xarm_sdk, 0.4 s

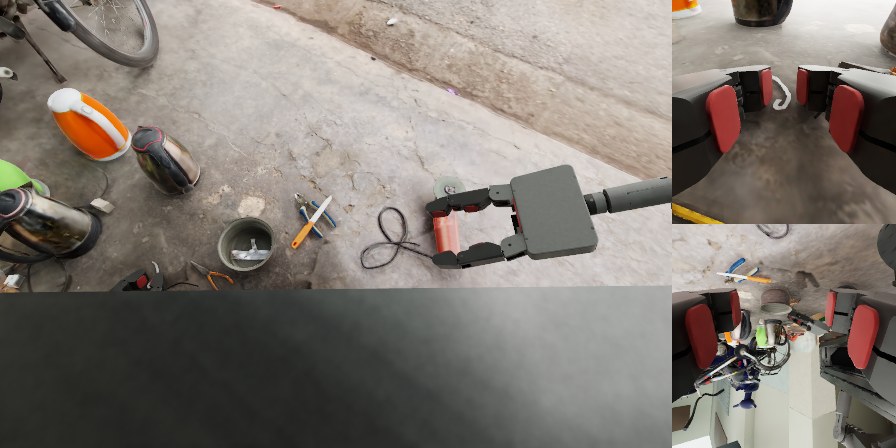R 424 -244 252, 1 85 -53, -100 1 1, 106. L 390 540 23, 90 -18 -40, -22 -97 -4, 40. Base. Camera 139 1 953, 41 -1 -91, -1 -100 0
right.set_servo_cartesian([424.4, -244.2, 251.8, 179.3, 58.1, -91.4])
right.set_gripper_position(850)
left.set_servo_cartesian([389.6, 540.4, 23.2, -173.8, -66.5, -18.4])
left.set_gripper_position(323)
base.move(0.0, 0.0, 0.0)

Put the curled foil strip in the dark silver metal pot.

right.set_servo_cartesian([424.4, -244.3, 251.9, 179.4, 58.2, -91.3])
left.set_servo_cartesian([384.2, 544.6, 23.6, -172.2, -66.3, -19.5])
left.set_gripper_position(390)
